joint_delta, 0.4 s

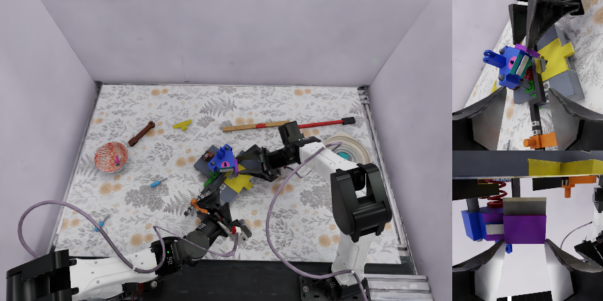R joints 17 119 76 -32 -60 110, 349 -28 116, -12 86 -49, -99 -12 3, 47. L joints -71 73 23 37 -36 38, 222 29 160, 82 -54 -18, -49 -50 -71, 51. Camera -5 10 909, 46 2 -89, 2 -100 0

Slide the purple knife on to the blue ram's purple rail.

R499507511496501489512 L500500500500500500501
